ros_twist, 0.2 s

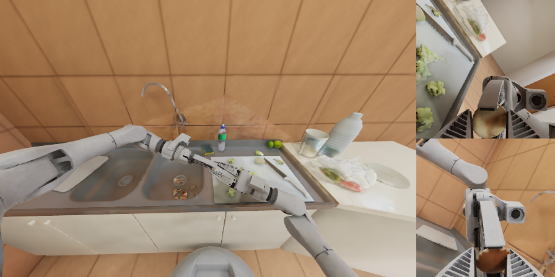R 430 -3 207, 41 89 20, 78 -45 44, 33. L 435 2 211, -22 -93 -29, -55 -13 83, 37. Base. Camera 51 25 611, 84 0 -54, 0 -100 0

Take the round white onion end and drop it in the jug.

right_twist: {linear: {x: 0.001, y: -0.002, z: 0.002}, angular: {x: 0.01, y: 0.00, z: 0.00}}
right_gripper: {position: 0.029}
left_twist: {linear: {x: -0.004, y: 0.002, z: 0.002}, angular: {x: -0.01, y: 0.02, z: -0.01}}
left_gripper: {position: 0.057}
cmd_vel: {linear: {x: 0.000, y: 0.000}, angular: {z: 0.00}}
